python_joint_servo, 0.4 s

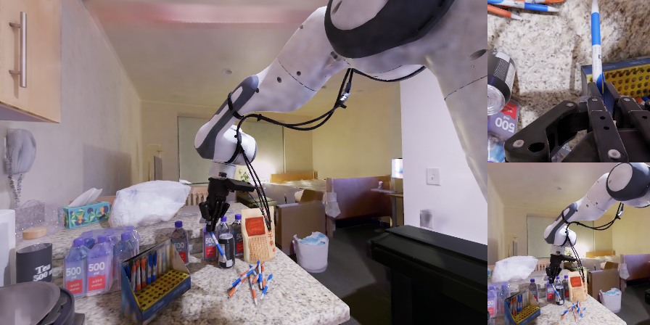R joints 0 12 -6 -111 17 127 -26, 627 -29 207, 11 20 -97, -19 97 17, 11. Camera 113 326 417, 70 -71 1, -71 -70 -2
arm.servo_j([-0.006, 0.207, -0.111, -1.932, 0.294, 2.218, -0.452])
arm.gripper.move(0.011)

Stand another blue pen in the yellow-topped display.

arm.servo_j([-0.077, 0.134, -0.032, -2.097, 0.720, 2.442, -1.009])
arm.gripper.move(0.000)
